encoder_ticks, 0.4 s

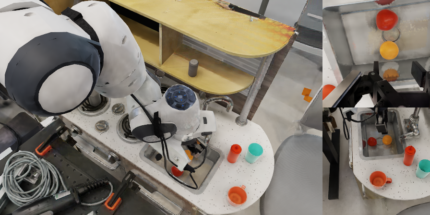R joints -8 55 -4 -110 32 174 -37, 586 -156 46, 16 -1 -99, 8 100 0, 54. Camera 189 -356 896, 46 35 -82, 61 -79 0
1959,2670,2003,795,2417,4030,1630,54

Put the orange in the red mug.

1940,2718,2025,836,2417,4050,1621,54
